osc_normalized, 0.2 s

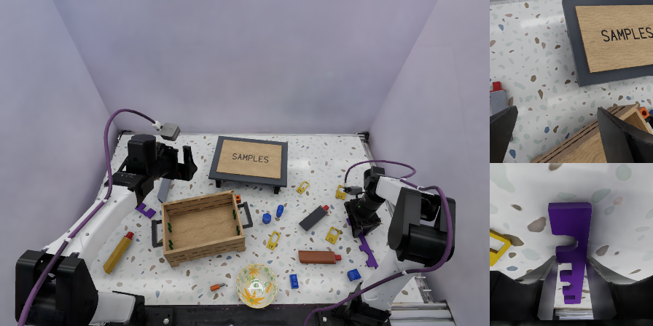R 263 -398 13, 0 -1 -100, 15 -99 1, 32. L 406 200 214, 80 -34 -50, -31 -94 13, 86. Camera -110 21 871, 62 -2 -78, -2 -100 2

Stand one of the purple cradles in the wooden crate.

[-0.014, 0.009, 0.050, 0.003, 0.008, -0.003, 1.00, -0.042, -0.109, 0.020, -0.087, 0.039, -0.028, -0.11]
